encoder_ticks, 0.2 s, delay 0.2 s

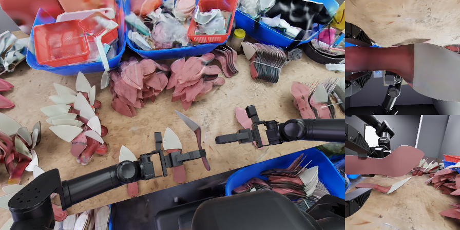R joints 67 -113 -22 -112 -128 14 47, 328 -141 134, 13 97 -21, 16 -23 -96, 74. L joints 108 128 66 -117 133 9 -20, 289 -70 128, 2 -99 -15, -10 -15 98, 55. Camera 159 80 856, 41 -9 -91, -22 -97 -1
2807,759,1795,774,590,2211,2586,74,3277,3507,2803,722,3565,2149,1815,55

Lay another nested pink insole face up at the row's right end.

2497,906,1884,748,695,2459,2305,74,3200,3521,2807,598,3685,2080,2184,42
